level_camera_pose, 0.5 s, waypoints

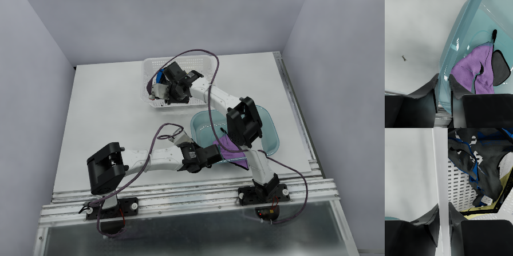R -73 878 603, -36 89 29, -7 -34 94, 12. L 13 909 353, -1 78 63, 72 -42 54, 15. Camera 993, -2 89 47, 100 2 0
R482719401464589529493466594012 L503727338499578563572458554015

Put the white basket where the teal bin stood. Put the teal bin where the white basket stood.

R482716401464588531492464593000 L503724338499579562572457555000
